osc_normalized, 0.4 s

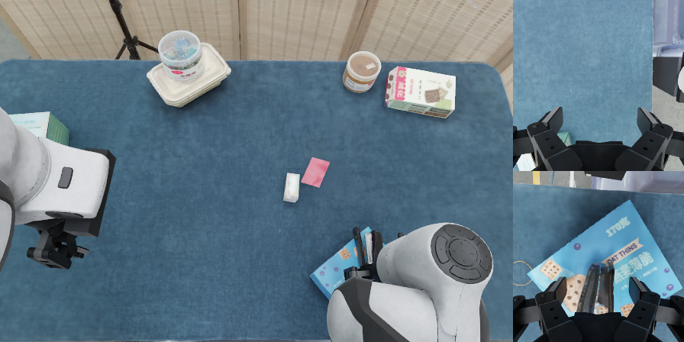R 311 -235 78, 1 0 -100, -14 99 -1, 72. L 332 244 312, 0 0 -100, -100 0 0, 85. Camera 227 -2 827, 36 2 -93, 8 -100 1

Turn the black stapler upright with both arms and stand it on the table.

[-0.003, -0.001, -0.017, 0.001, 0.007, -0.002, 0.38, 0.000, 0.000, 0.000, 0.000, 0.000, 0.000, -1.00]
